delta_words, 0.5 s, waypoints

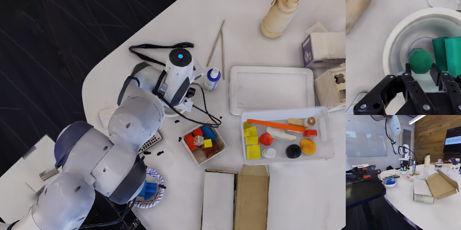R 13 1375 343, -3 99 -11, -95 0 30, 39. Camera 1428, 0 98 19, 100 0 0

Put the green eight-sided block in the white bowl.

R right 0 tipaway 0 open 15
